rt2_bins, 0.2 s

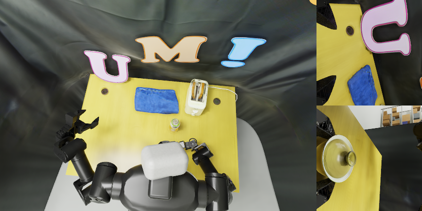R 196 22 37, -25 93 -26, 97 26 -1, 76. L 381 442 250, 76 -32 -56, -39 -92 -1, 92. Camera 60 15 1384, 34 2 -94, 8 -100 1

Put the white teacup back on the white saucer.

0 128 128 128 128 128 128 67 128 128 128 128 128 128 0
